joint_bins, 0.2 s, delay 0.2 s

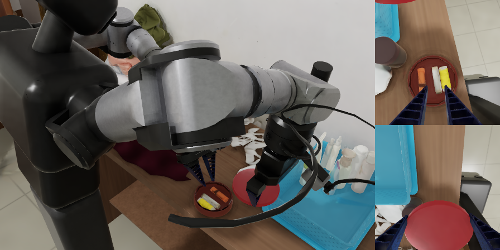R joints -25 -129 34 -108 -128 66 -5, 254 -445 166, -1 0 -100, -100 -9 1, 95. L joints -102 10 -79 -86 84 48 82, 232 -281 81, -5 -57 -82, -100 9 0, 29. Camera -229 -708 790, 52 57 -64, 74 -67 0

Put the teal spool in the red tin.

128 128 128 128 128 128 128 197 147 149 139 119 111 136 119 69
